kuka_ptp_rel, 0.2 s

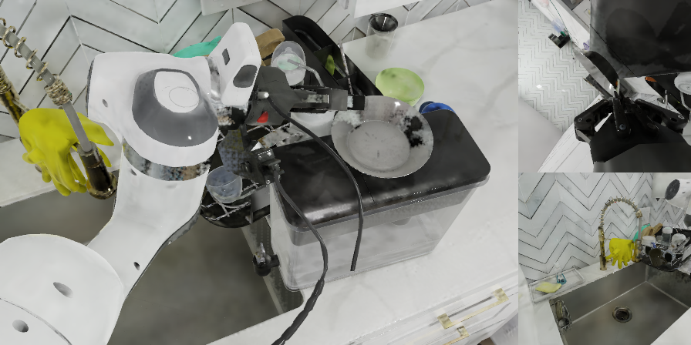R joints 67 26 -53 -91 -58 123 53, 743 115 314, 62 -72 -32, 38 63 -68, 5. Camera 259 7 832, 51 27 -82, 46 -89 -1

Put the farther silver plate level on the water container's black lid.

PTP_REL {A1 0.09, A2 0.04, A3 -0.17, A4 -0.03, A5 -0.05, A6 0.22, A7 0.28}
GRIP(0.0)
